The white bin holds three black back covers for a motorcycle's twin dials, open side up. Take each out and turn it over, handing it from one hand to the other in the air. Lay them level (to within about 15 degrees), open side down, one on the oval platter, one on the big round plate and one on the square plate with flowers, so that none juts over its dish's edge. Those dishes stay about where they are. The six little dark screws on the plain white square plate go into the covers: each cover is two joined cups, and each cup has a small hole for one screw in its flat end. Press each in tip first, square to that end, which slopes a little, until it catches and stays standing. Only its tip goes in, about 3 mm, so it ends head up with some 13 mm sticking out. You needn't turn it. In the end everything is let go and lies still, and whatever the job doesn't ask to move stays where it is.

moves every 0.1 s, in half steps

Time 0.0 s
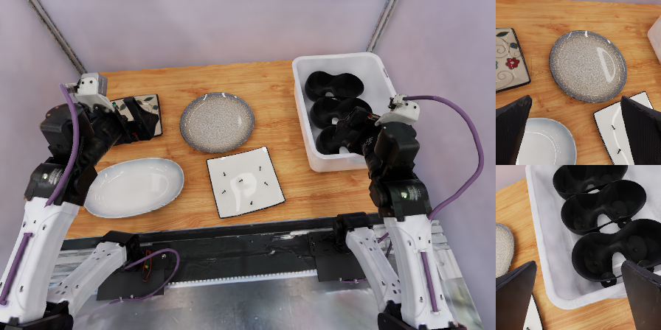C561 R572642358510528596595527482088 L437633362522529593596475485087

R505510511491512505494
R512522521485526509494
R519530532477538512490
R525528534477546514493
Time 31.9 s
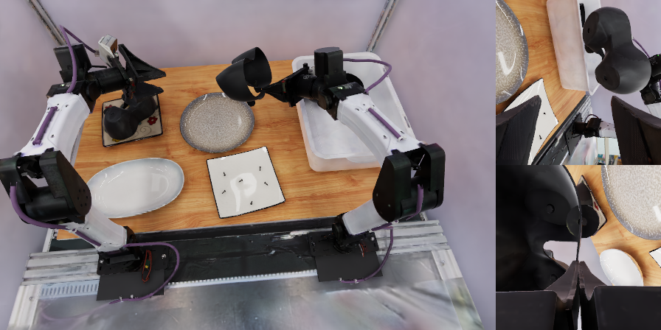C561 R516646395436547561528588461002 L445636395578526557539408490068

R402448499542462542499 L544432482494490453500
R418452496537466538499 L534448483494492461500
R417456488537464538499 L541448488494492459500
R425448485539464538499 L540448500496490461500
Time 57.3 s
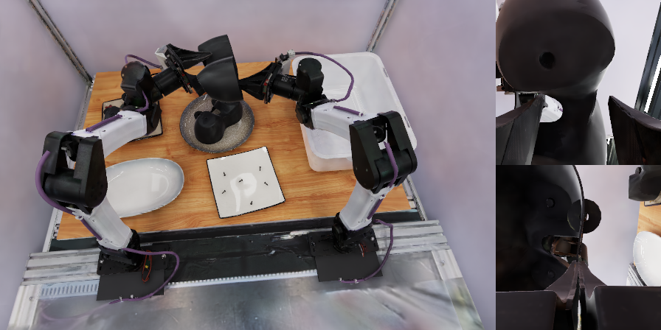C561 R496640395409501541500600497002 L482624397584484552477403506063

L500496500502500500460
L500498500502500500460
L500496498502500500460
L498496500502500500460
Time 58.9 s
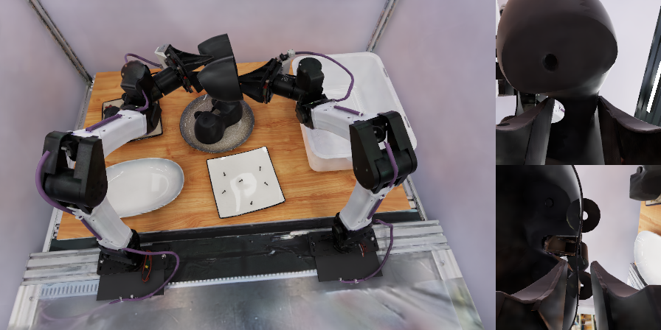C561 R496640395409501541499600497027 L482623397584484552478403505041

hold
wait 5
R520498504
R541492508
R561488510 L479506492
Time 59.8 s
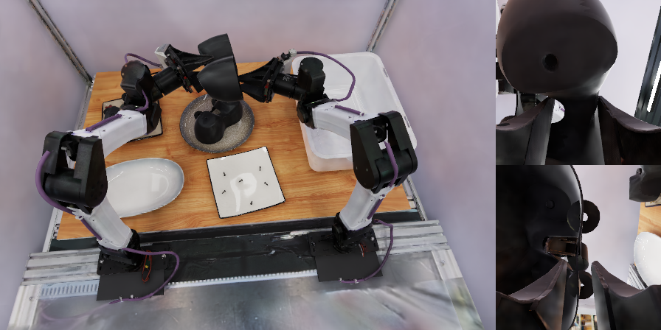C561 R498640396409501542499600497028 L482623397584484552478403505041

R577482511 L457512486500502502490
R572484501500496496500 L446524473507504513490
R561486490499492492500 L437540464512506525490
R541504474496492480500 L443546448519510536490
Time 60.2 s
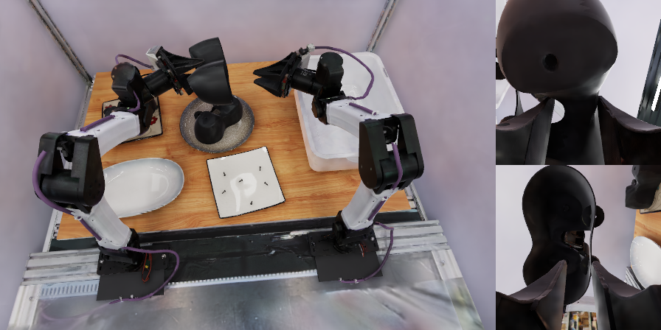C561 R510638399410501544501600499028 L474627396585487551483402503041

R525520464493494469500 L452542435526514545490
R510536453490496457500 L457546428528518549490
R501550448489496449500 L456558430525518553490
R497566445487500443500 L454570431523518552490
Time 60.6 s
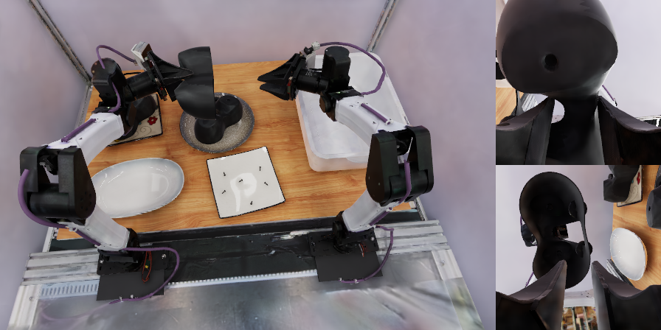C561 R512640395412517544518598499028 L467630389589498545504401488041

R497580445486502438500 L454576435521518554490
R496590439482502436500 L454572433521518552490
R500590440482502434500 L454562431523520552490
R504584440484504434500 L453556427525522551490
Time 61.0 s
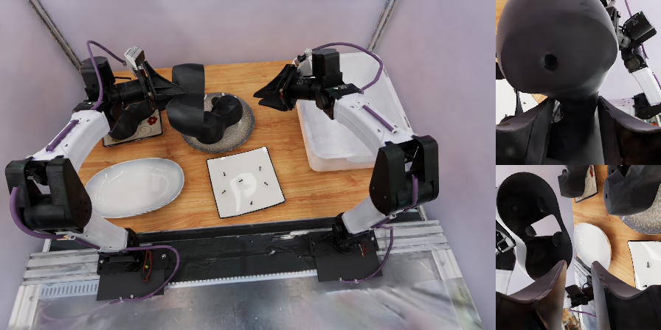C561 R510649388420542544544590495028 L459639384589516542527407477041

R506580438486504434500 L453554421523524550490
R510576439488506435500 L452558417522528548490
R512572441488506433500 L454558411520528546490
R515570443488506433500 L452558411520530546490
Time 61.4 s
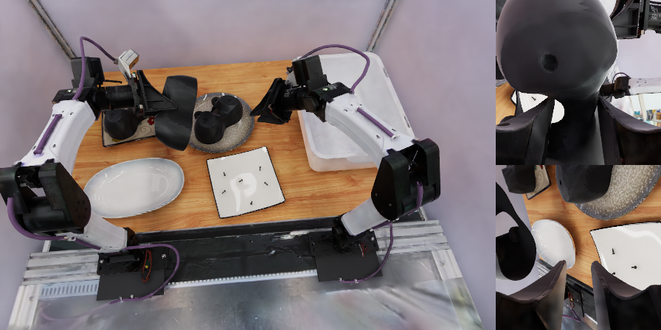C561 R509658380436564542568573492028 L452645377587532537546420462041

R517568443490508433500 L452562415518530544490
R519570444488508433500 L452560415518532544490
R521576444488510433500 L452560417516532542490
R523576448488510433500 L452560417514534542490
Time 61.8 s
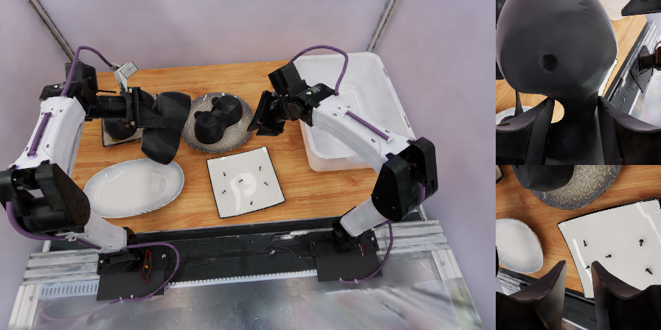C561 R507665372456580542585552491028 L444652370582547532557437447041

R525578450486512430500 L451558419514534542490
R527578448486514430496 L451552421514536540490
R529572448488514431500 L451548419514538540490
R531570447488516431500 L454546417513540537490
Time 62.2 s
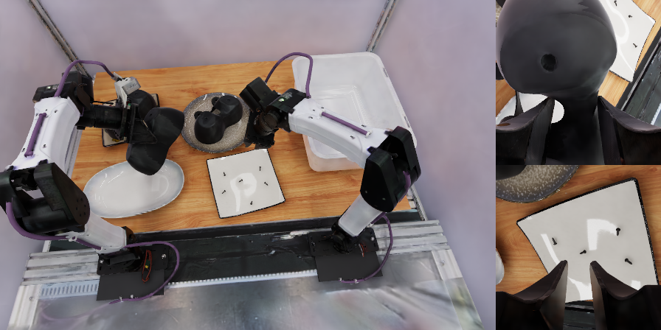C561 R506674365481590539596525490025 L435660364575561527560457433041

R535566447490516431500 L454546413513542537490
R536548461493516447500 L456546409511542535490
R541530474496514461500 L457552404507542535490
R542512486496512476500 L457554402505542535490
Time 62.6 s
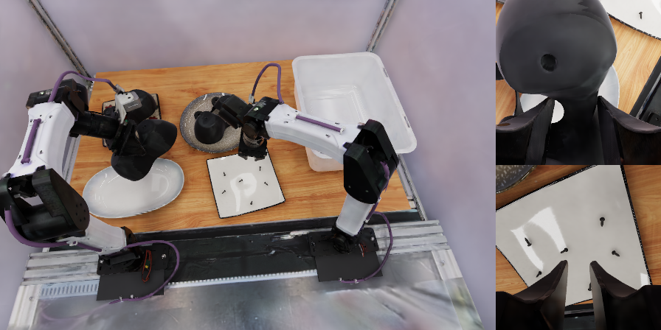C561 R506681360500593538599505487025 L427666358565573524554478419041

R535502491498510482500 L457554404505544535490
R529502493495508485500 L473540419500534524490
R527502492495508487500 L475538423498532522490
R523504492495506487500 L481536426496528518490
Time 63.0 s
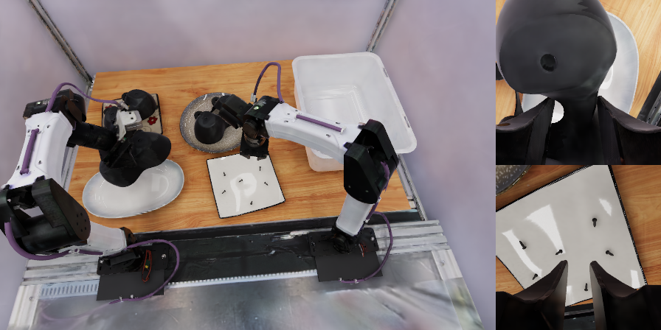C561 R508680360504592538599502485025 L420671352555581521544493411041

R519508490495504489500 L481538424494528518490
R513508491497502492500 L488530435493522511490
R507504495 L494524441493520509490
L495524443491516507490
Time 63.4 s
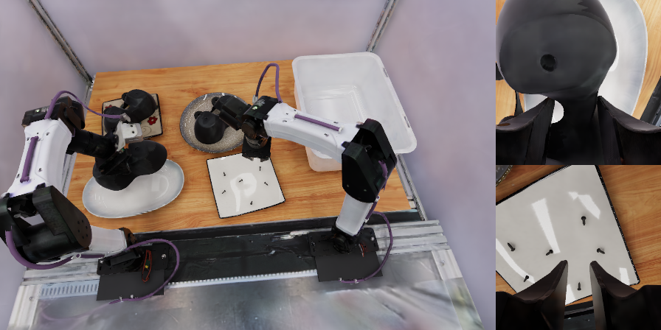C561 R510681359509593536598498483025 L417673349549585519537499407041

L497526442489516505490
L497526443489514505490
L499524444490514503490
L501526444490514503490
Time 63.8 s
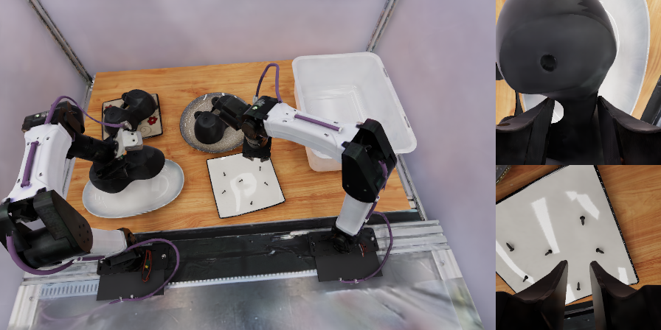C561 R510681359509593536598497483025 L414675346545588518532503405041

L501524444490512503490
L505522448490510501490
L508518453488508499490
L510516455486506495490
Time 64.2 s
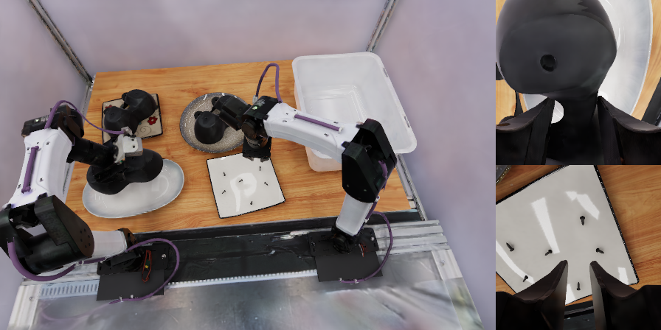C561 R510681359509593536598497483025 L413676345542589518529506404041

L512516457486506495490
L514516457485504493490
L516516457485504493490
L516512461487502493490
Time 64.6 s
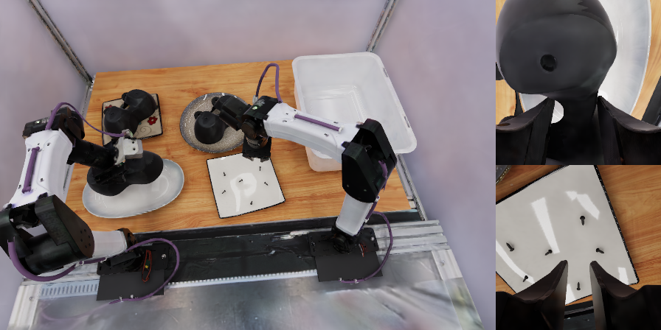C561 R510681359509593536598497483025 L413678343542589516527505404041

L513506467489502493490
L510500477492500495490
L507498489494500495490
L507500495
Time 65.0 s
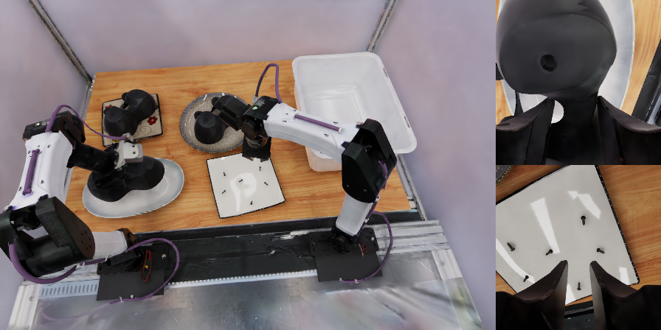C561 R510681359509593536598497483025 L414678340544589513527500404041

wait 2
L502500504
L502500504
L502500504
L502500504
L502500504
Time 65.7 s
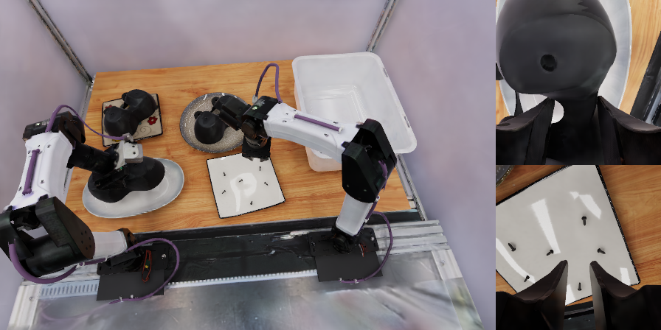C561 R510681359509593537598498483025 L414678339544589512527500404041

hold
hold
hold
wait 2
R504518504488498501500 L496528498501502510490
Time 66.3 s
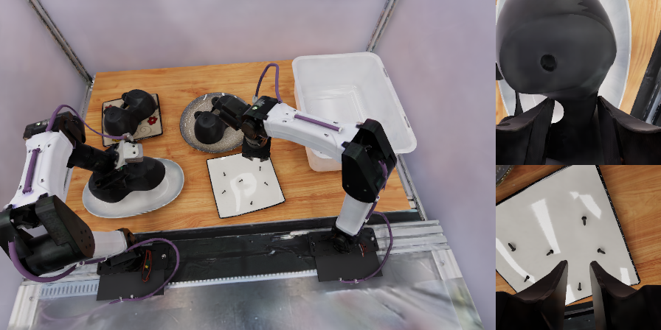C561 R510681359509593536598498483025 L414678340545589512527499404041

R505536509478496500500 L495558491500504520490
R507542511474496500500 L493570489500506522490
R506550517466496501500 L493564493499504528490
R504548518464496503500 L487550507503500532490
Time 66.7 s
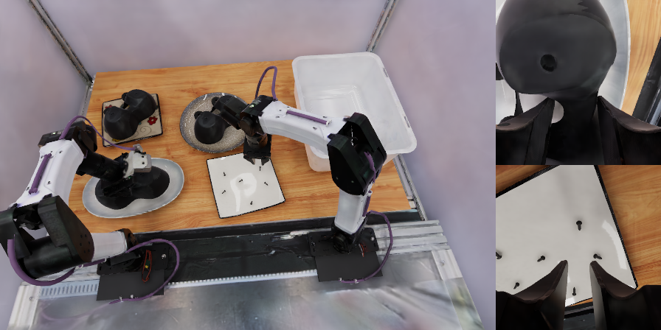C561 R511689361511596525599493485025 L416687337541591508524498403041

R500550520457494506500 L487542511503498528490
R507558515453492504500 L485536509504496522490
R509562507458492502500 L481524508504494516490
R512564499464492503500 L481518506503494514490
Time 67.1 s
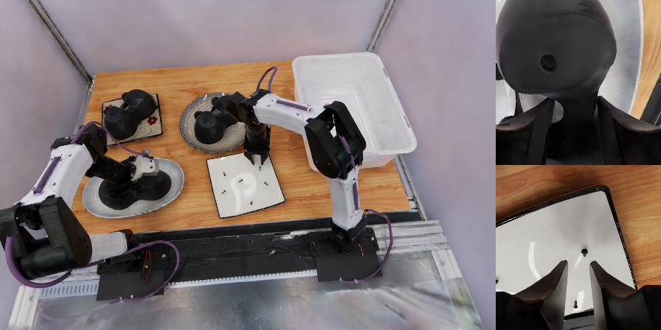C561 R511699365510599507599491488025 L416692338535593509524500403041

R509540491476494504500 L485510505503496512516
R505516492485496505500 L488508501501498510516
R500498496493498505500 L490508497501498510516
R502494498496500504500 L490508497499498510500
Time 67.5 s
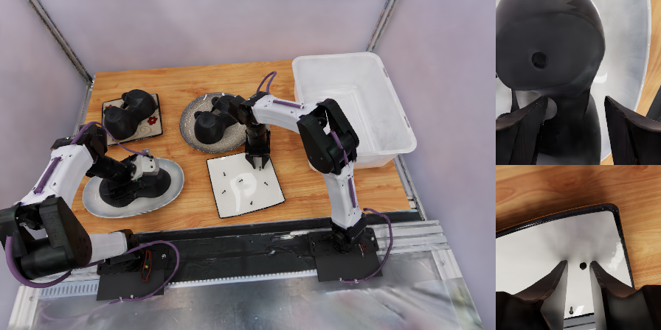C561 R512703365510599500599490491025 L415693339534594510525501403055

R504494498496502504500 L490508495499498510500
R504494498 L490504495499500508500
R504494498 L492502495
R504496498 L494502495
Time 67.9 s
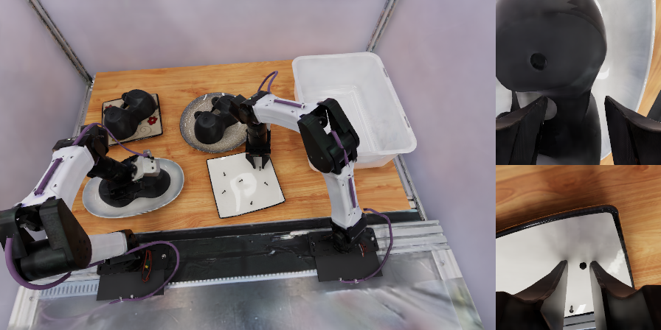C561 R512703365509600499599491490025 L414693339531594510525503403055

R502496498 L496502496
R502496496 L498484496
R502496496 L499466494
R502496498 L501436494
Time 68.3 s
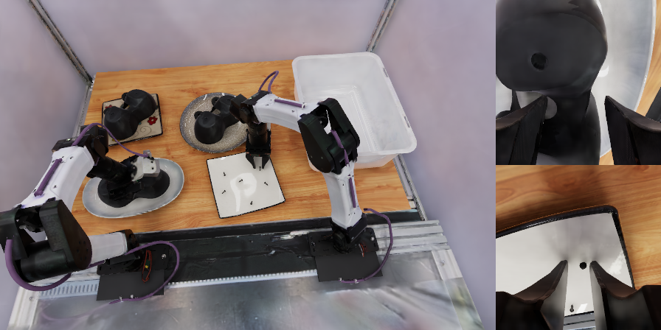C561 R512703365508600499599492490025 L414692338530595510525502403055

R502496498 L500408498
L502390504
L504386500
L507416493
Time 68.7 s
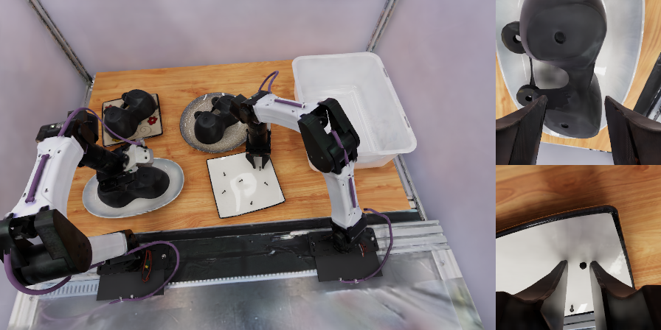C561 R512703365508600499599492490025 L413678340528595512525505403055

L507428487496500496500
L507438487495498493500
L535444495499490492492
L560452504501480488492
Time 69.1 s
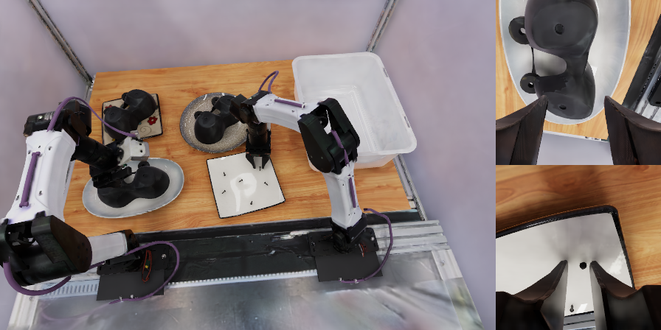C561 R512703365508600499599492490025 L415671338529595510527503404052

L588472506502472484483
L595478511504466482488
L591484517508462483491
L567492518505468484500
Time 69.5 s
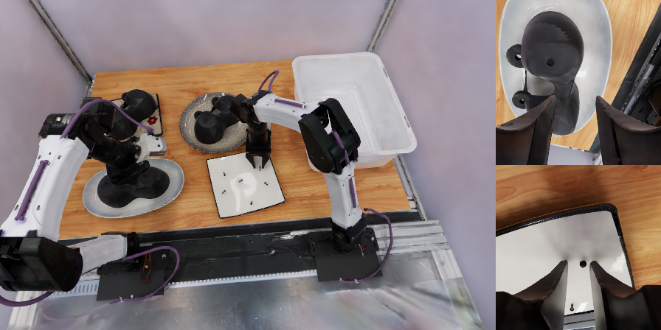C561 R512703365508600499599492490025 L427668337531594514536502407037

L557498517503470484488
L548496521503474486489
L548496521505478488492
L544494518507484489500
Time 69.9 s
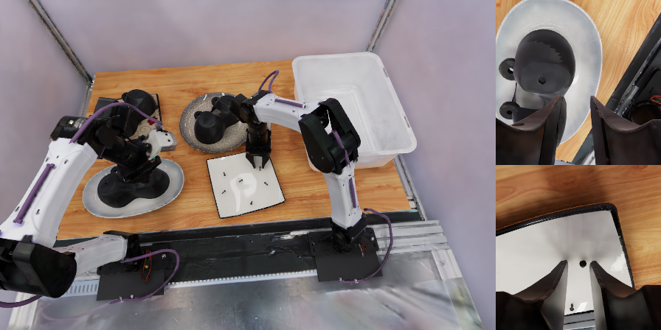C561 R512703365508600499599492490025 L434669338533593516546499411026

L534494519507484491500
L528494519507486491500
L528494519507488493500
L529494517507490493500
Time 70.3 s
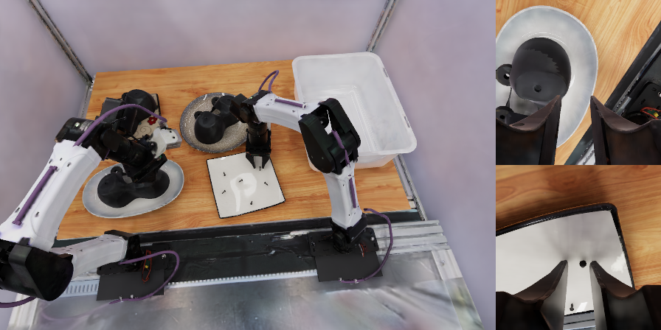C561 R512703365508600499599492490025 L438669338534592519551499414026

L529494517507492493500
L523494516507492493500
L516494518509494495500
L513494515509498495500
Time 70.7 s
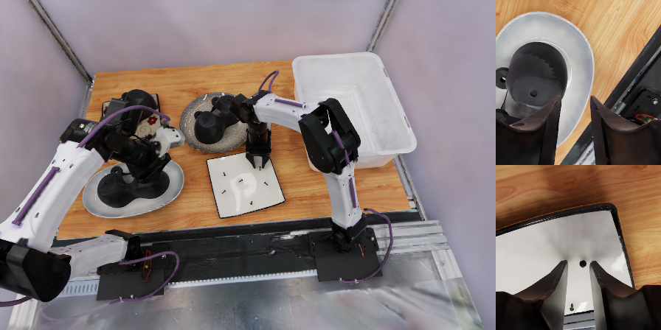C561 R512703365508600499599492490025 L440669339534592520555498416026

L511492515509500495500
L509492515507500495500
L509492515506502497500
L509492513506502497500
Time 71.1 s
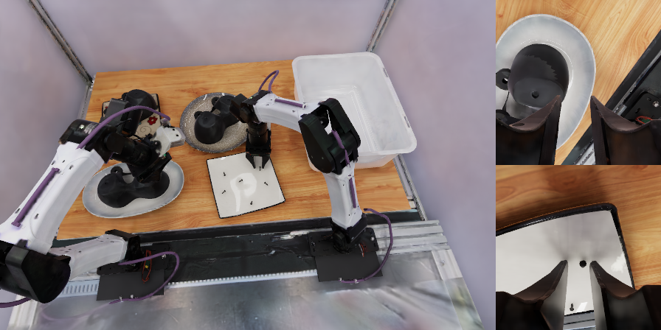C561 R512703365508600499599492490025 L440669339534592522555500417026

L507494511
L505494507
L506496505
L504496502
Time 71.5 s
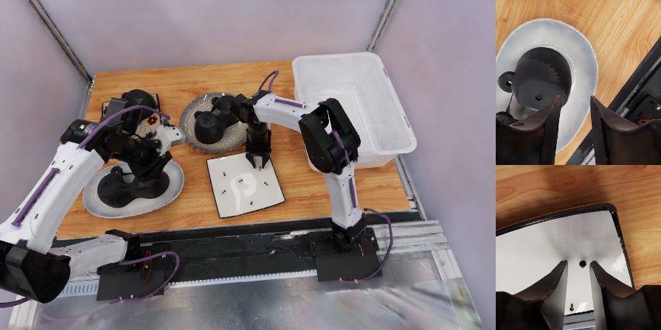C561 R512703365508600499599492490025 L440669340534591523555501416026

L504496500
L502496500
L502496500
L502496500
L502496500
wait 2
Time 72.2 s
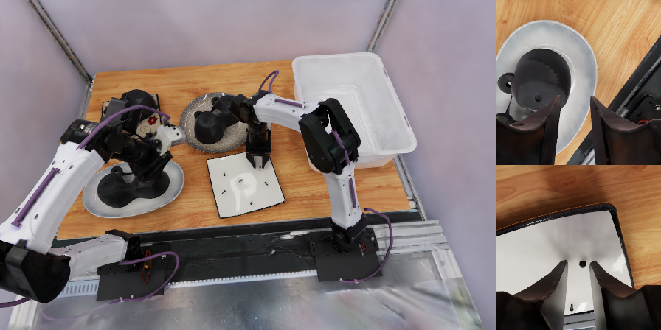C561 R512703365508600499599492490025 L441669340535591523555500416026

hold
hold
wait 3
R505504494
R509506491
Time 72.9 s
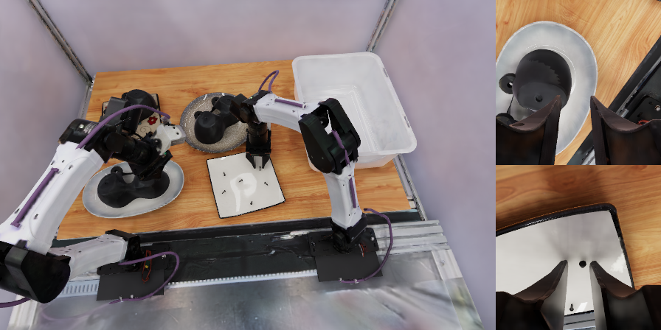C561 R512703364508600499599492490025 L441668341535591524555501416026

R509512491
R507514495
R500510502
R498510504
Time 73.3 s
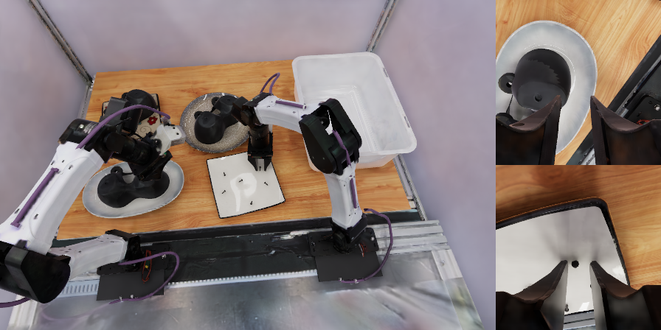C561 R514704363509600497599490490025 L441668340535591523555500416026

R498508504
R498508504
R498510504
R498508504502500502490
R498508504502500502490
R498508504502500502492
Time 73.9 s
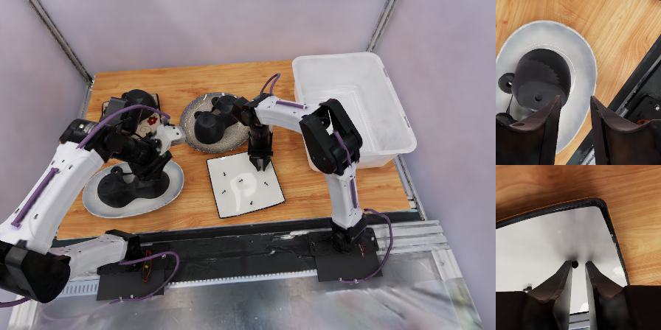C561 R514704363509600498599491490016 L441668340535591523555500416026

R498508504
R498508504
R497508506
R497508506500500500485
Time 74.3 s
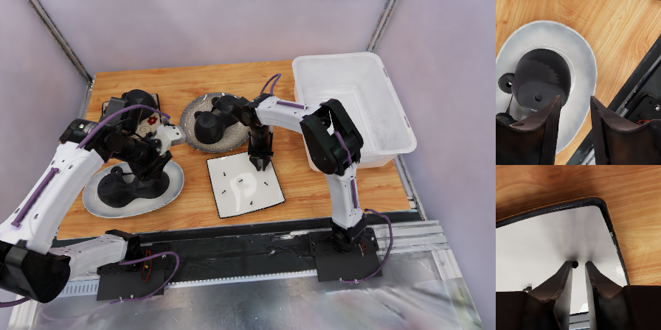C561 R514704363509600498599491490012 L441668340535591523555500416026

R498508504500500500485
R498506504498500500491
R498506504498500500495
R498506502498500500495
R498506504498500500495
R498506502
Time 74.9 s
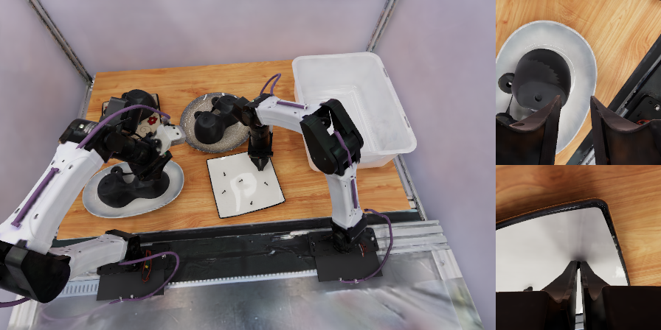C561 R514704363508600498599492490006 L441668340535591523555500416026

R498506502
R498506502
R498506502
R498482502
R498456504
R497438512504496502495
R497424516508490505495
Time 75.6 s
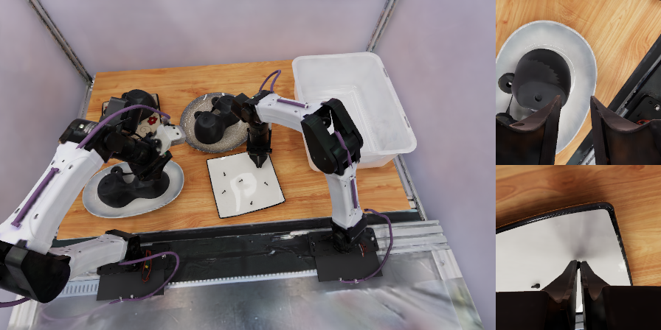C561 R512702365506600500599494490006 L441668340535591523555500416026

R500426524515482511495
R499426534525474516495
R495424548534470525495
R488426559539466530495
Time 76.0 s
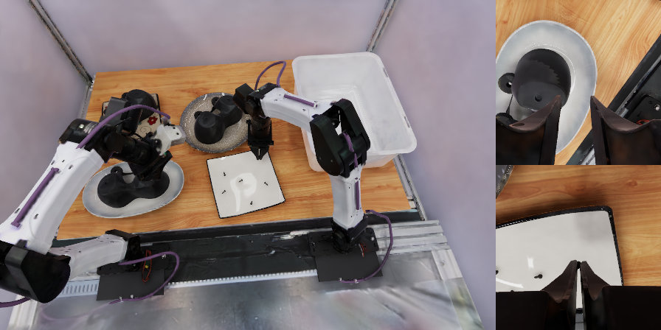C561 R512695370499599510600501500006 L441668340535591523555500416026

R486436561541464530495
R484444561539462530495
R481450554535464529495 L528510501498496500500
R477450548533466529495 L556522501498494502500
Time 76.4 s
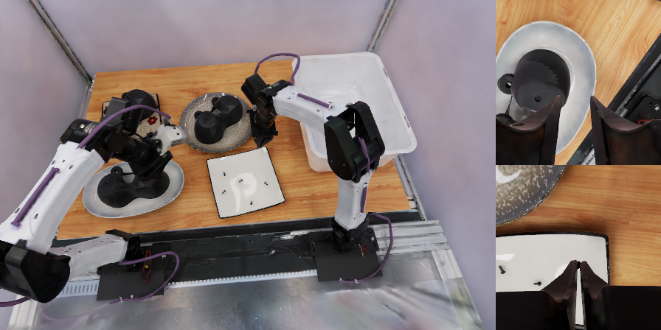C561 R512691379485596525598511516006 L443668340536591522553500415026

R476448544532468527495 L580532502498490502500
R475452530526476523495 L562530506500484504500
R475450530524476522495 L555536509498476504500
R477450530526476525495 L558542507497474506500
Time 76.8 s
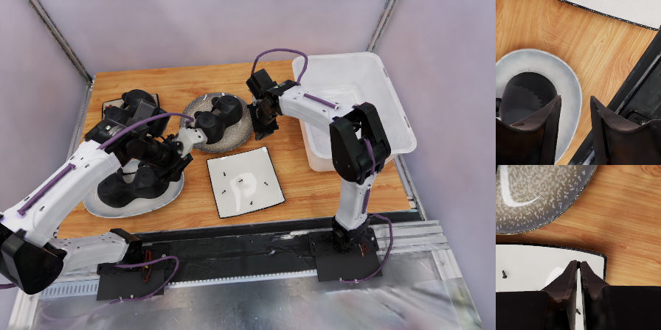C561 R511689385475591532595516527006 L454670340535591522553500415026

R479448536528474527495 L572548507497474506500
R481450528524478522495 L556544503497478506500
R475446530526478525495 L554542507500476504500
R473444532528476525495 L557540509500474504500
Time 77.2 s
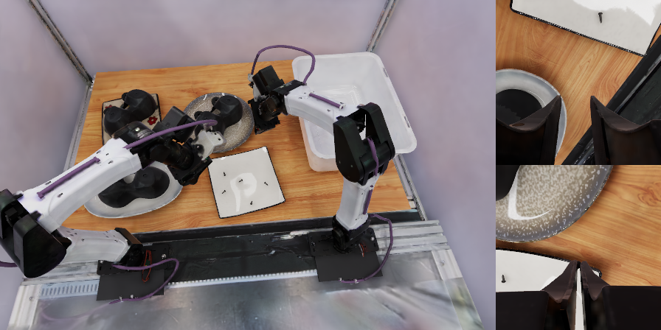C561 R510688390466586537591520536006 L465675340532592521557499418026

R473442534530472527495 L572544507499476506500
R477444528526478525495 L560536506500480504500
R475440530528476525495 L563528514504478502500
R473440530528474527495 L570516521508476499500
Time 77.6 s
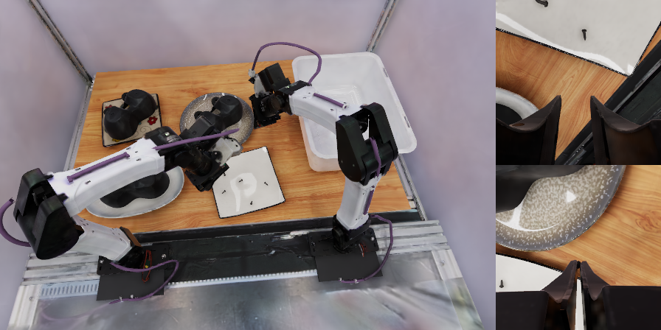C561 R509686394457580541586523545006 L474682338527594519560499420026

R473436534532472527495 L588518520508476499500
R475440528528476525495 L571518515506480499500
R473436534532472527495 L539510516506482499500
R468430541537466532495 L512498517508484497500
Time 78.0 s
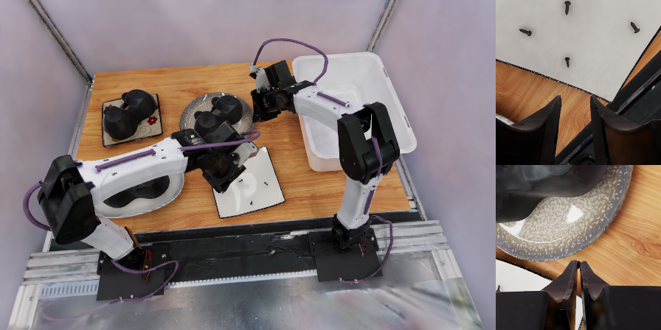C561 R508683399447573544580525555006 L484686338525595519563499423026

R467424551543460536495 L504490516508486497500
R466424557547458539495 L505492515508490497500
R463430557547456539495 L505492515508490497500
R459438554545454538495 L505492513506492497500
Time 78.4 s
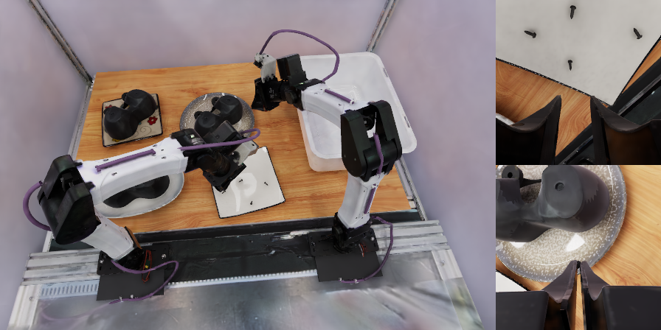C561 R508677408433557548570525567006 L484685339525594522566500425026

R459442548543454536495 L503494508504496496500
R460436544543456534495 L502494504
R462424539541462532495 L500496502
R459428530538468526495 L500496500
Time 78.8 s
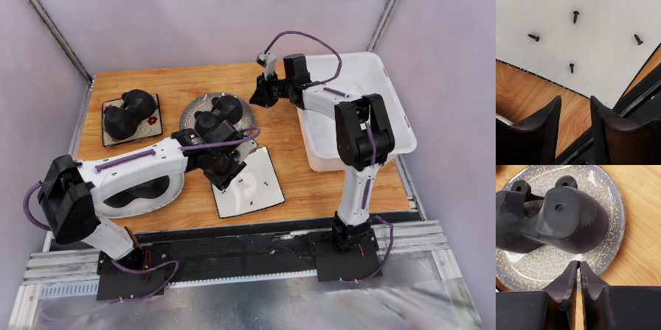C561 R505678416420542542555524580006 L485685340526594524567500426026

R462438521532474521495 L498496498
R465452513525480516495 L498496498
R469464509519484512495 L498496498
R471468507517486512495
